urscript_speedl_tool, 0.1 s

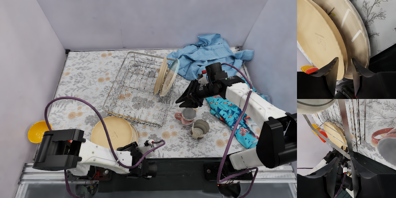R 125 690 396, -70 69 20, 61 72 -34, 24. L -144 820 214, -18 75 64, 39 65 -65, 25. Camera 849, -2 86 52, 100 2 0

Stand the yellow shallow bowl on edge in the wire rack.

speedl(in_tool([0.000, 0.000, 0.000, 0.00, 0.00, 0.00]), a=5) # right
rq_move(187) # right
speedl(in_tool([0.000, 0.000, 0.000, 0.00, 0.00, 0.00]), a=5) # left
rq_move(184) # left
